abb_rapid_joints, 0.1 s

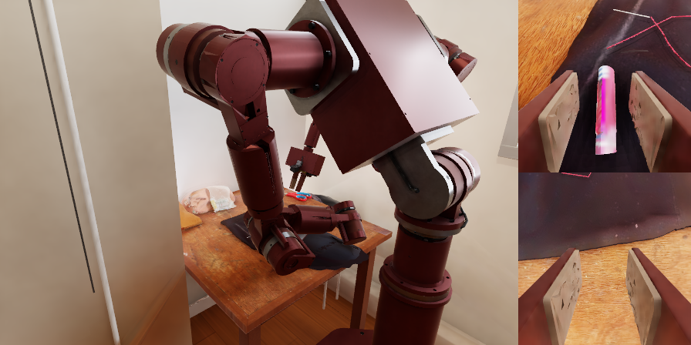R joints 157 -91 -88 -86 24 111 -81, 353 -186 124, 1 40 -91, 100 -3 0, 25. L joints 41 110 13 -55 30 97 -121, 231 43 30, 73 23 -65, 30 -95 1, 28. Camera -406 633 586, 72 -60 -34, -64 -77 0
T_ROB_R: MoveAbsJ [157.0,-91.2,-87.8,-86.4,23.6,111.4,-80.5], vmax, fine, tool0;
T_ROB_R: g_MoveTo 25.0;
T_ROB_L: MoveAbsJ [40.8,110.0,13.0,-54.5,29.8,97.1,-120.5], vmax, fine, tool0;
T_ROB_L: g_MoveTo 27.8;

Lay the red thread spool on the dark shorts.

T_ROB_R: MoveAbsJ [157.3,-91.7,-88.1,-86.2,23.3,111.6,-80.0], vmax, fine, tool0;
T_ROB_R: g_MoveTo 25.5;
T_ROB_L: MoveAbsJ [40.4,108.8,12.1,-59.7,30.5,100.1,-117.9], vmax, fine, tool0;
T_ROB_L: g_MoveTo 27.9;
